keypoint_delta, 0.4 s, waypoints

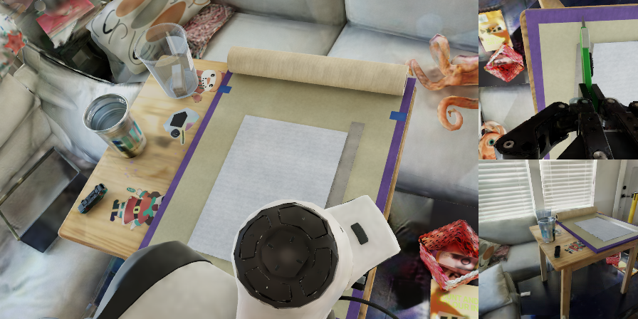R -26 604 206, 2 95 30, -92 -10 37, 8. Camera 724, -19 82 54, 97 22 0

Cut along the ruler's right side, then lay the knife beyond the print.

R499502499500497506513500500
